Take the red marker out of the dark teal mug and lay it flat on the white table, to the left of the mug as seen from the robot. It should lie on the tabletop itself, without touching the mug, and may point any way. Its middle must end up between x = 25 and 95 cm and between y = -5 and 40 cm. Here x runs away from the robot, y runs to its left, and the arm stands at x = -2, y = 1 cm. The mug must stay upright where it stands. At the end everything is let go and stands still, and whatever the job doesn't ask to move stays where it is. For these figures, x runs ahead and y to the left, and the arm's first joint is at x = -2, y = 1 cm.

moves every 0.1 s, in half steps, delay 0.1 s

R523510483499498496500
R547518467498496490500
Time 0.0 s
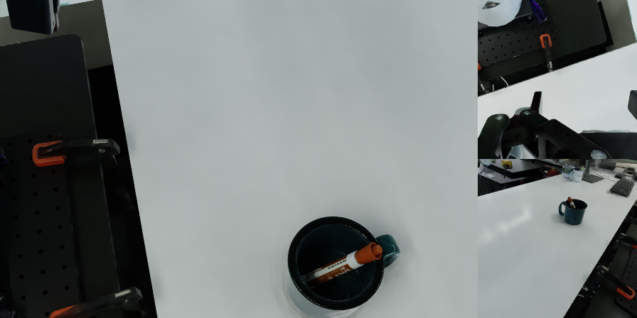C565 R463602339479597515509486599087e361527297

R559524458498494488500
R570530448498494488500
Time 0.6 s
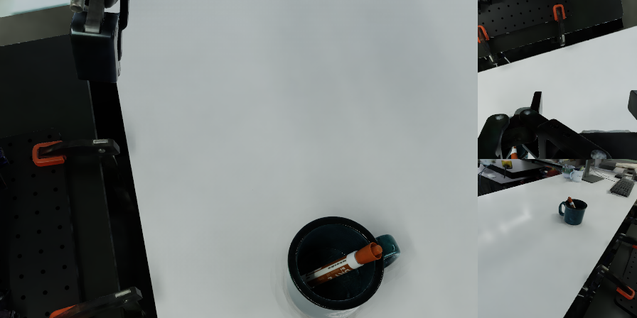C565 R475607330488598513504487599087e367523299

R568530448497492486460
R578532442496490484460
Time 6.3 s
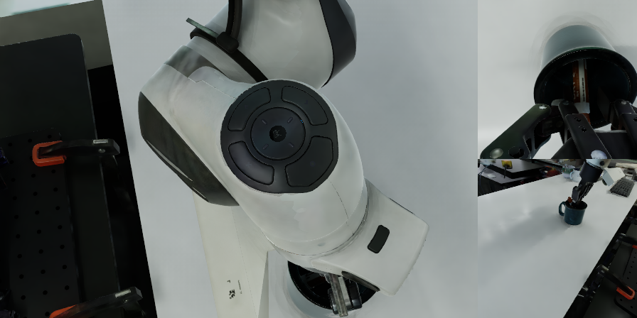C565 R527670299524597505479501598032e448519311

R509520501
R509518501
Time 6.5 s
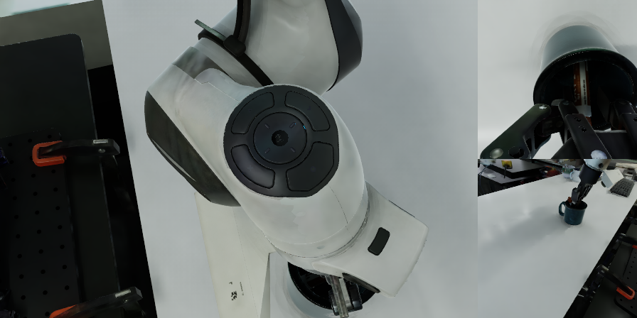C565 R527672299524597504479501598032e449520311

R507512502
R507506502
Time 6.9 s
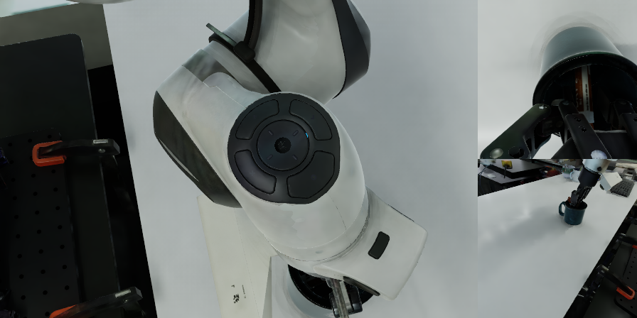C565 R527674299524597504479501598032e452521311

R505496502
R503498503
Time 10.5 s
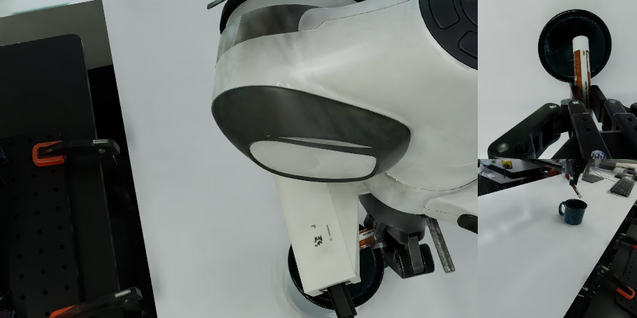C565 R533649301505600501479500598016e436514309

hold
hold
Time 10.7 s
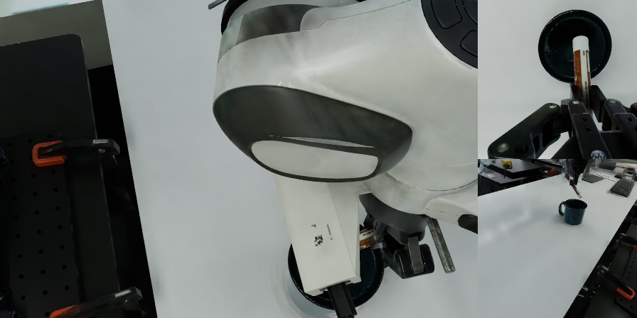C565 R534649301505600501479500598016e436514309

hold
hold
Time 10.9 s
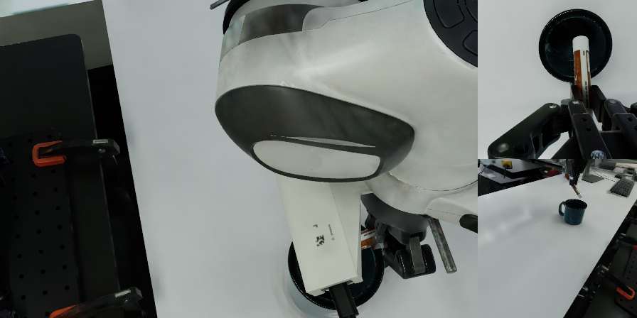C565 R534649301505600501479500598016e436514309

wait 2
R489500528497494508490
R477500556492490518490
R475500563492490518490
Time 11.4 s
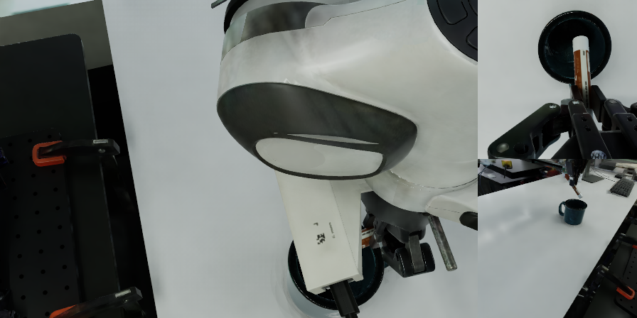C565 R533649302503600500478500598016e436514309

R474504577491488521490
R472510579490488523490
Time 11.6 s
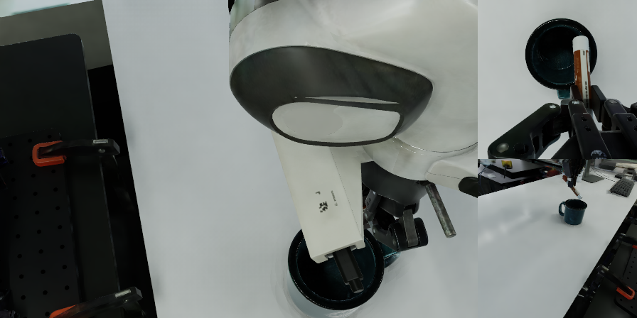C565 R530649307497600498475501597016e436514310

R468516585488486526490
R479514564492490518490
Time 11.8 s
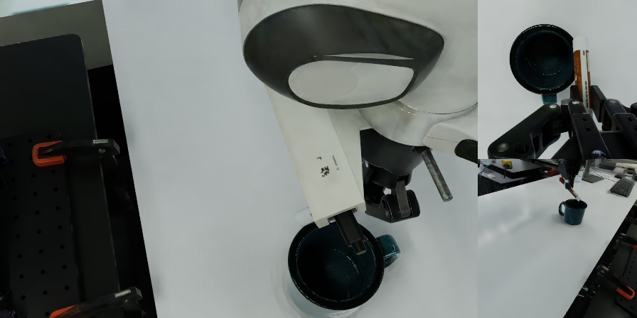C565 R528649313491600495472502596016e437514312

R481524563491490521490
R477530562492488523490
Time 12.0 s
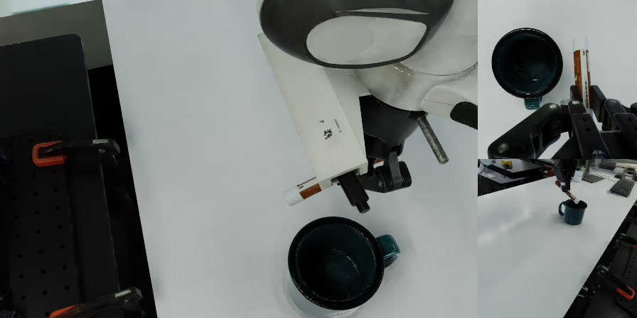C565 R526650319486599493469503595016e439515315

R474536572488486526490
R482530560492490518490
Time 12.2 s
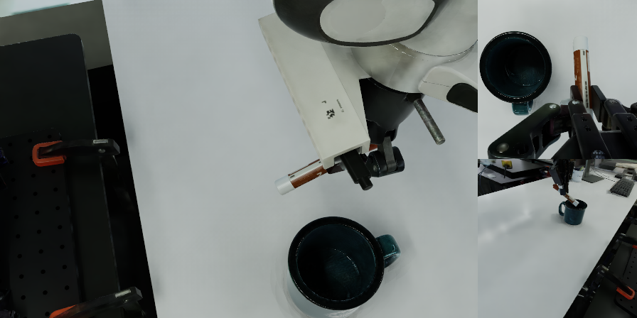C565 R523652323481598490466503594016e441516317

R483540562491488521490
R481550561492488523490
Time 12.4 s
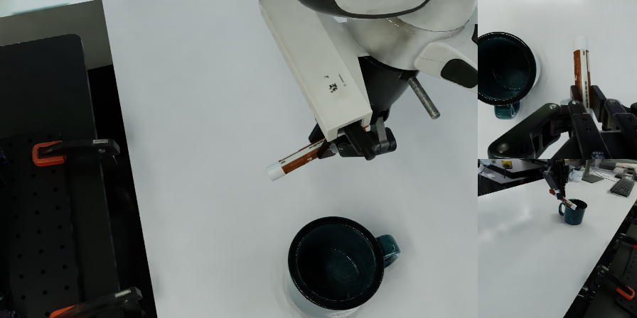C565 R522654328476596486462504593016e444518321

R476558567491488527490
R485548555493492520490
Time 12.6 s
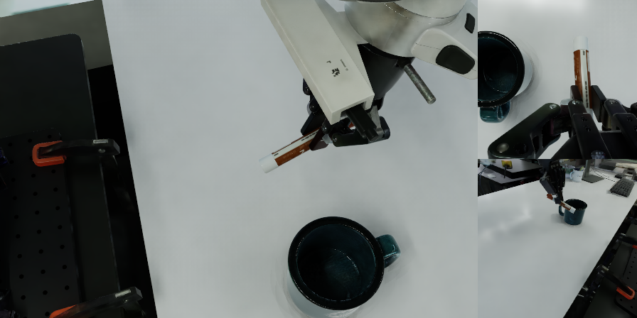C565 R520657331471594483459504591016e447520324

R487560554493490522490
R487568554494490524490
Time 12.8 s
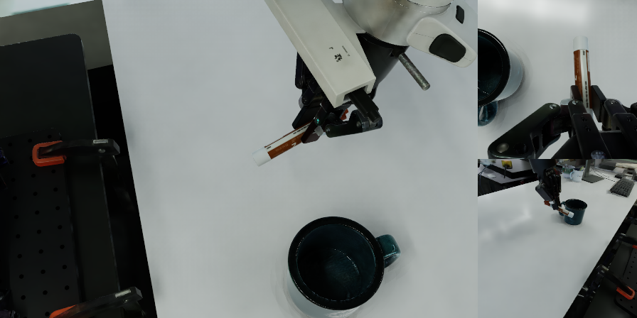C565 R518661335467592479456505590016e450523328

R484578558494490528490
R489564549498492522490
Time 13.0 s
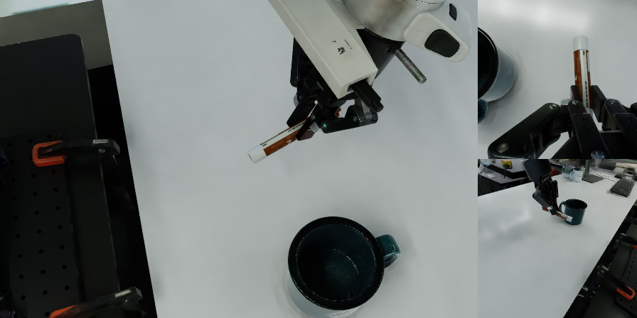C565 R517665338463589475453505588016e454526331

R491572544498492522490
R495570536500492522490
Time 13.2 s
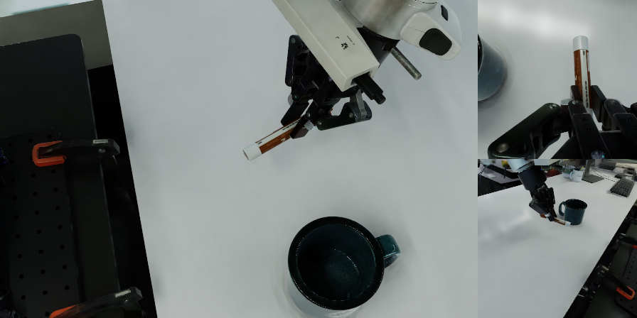C565 R516670341459586471450505587016e458531335

R493568533500492522490
R496554529503494518490
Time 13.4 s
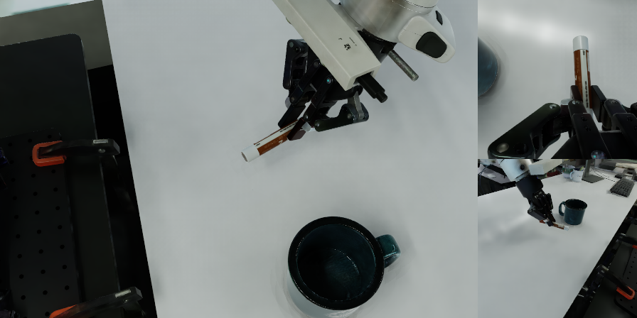C565 R515674342456584468448505586016e461535338

R499550524505496513490
R500542522508498510490
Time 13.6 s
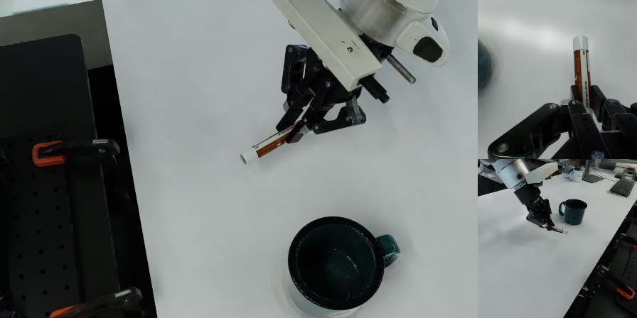C565 R515678343454582466447505585016e464539340

R496536519509500507490
R495532519511500506490
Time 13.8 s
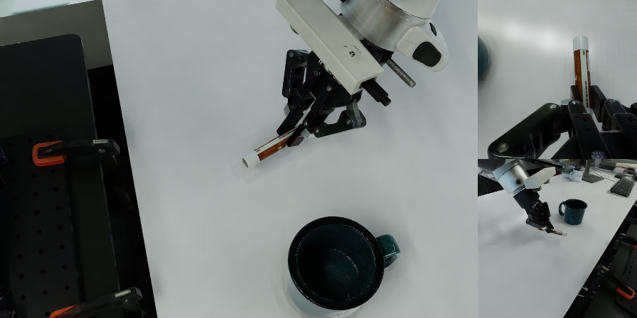C565 R515681343453581465446506584016e466542341

R495526519510500505490
R495526519512500504490
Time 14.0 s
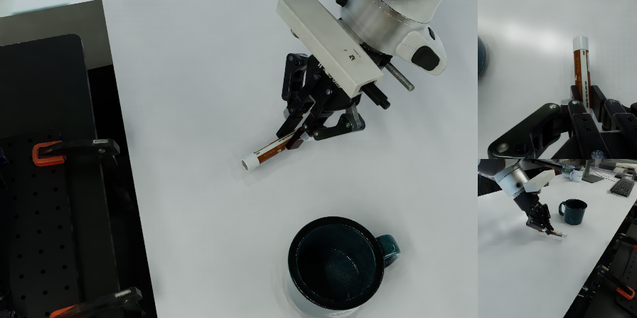C565 R515683343452580464446506584016e467543342

R496526519512502504490
R496528519512502504490
